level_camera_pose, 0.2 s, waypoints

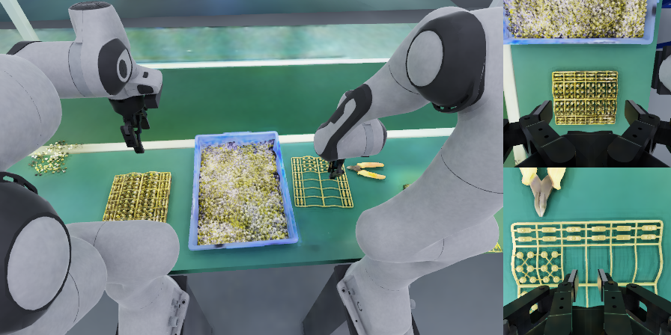R 282 798 632, 0 100 0, -2 0 -100, 24. L -288 547 546, 0 100 -2, 8 -2 -100, 85. Camera 858, 0 77 63, 100 0 0
R571699408500600500498500400024 L428637386500600498508498400085

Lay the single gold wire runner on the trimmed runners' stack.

R571702408500600500498500400024
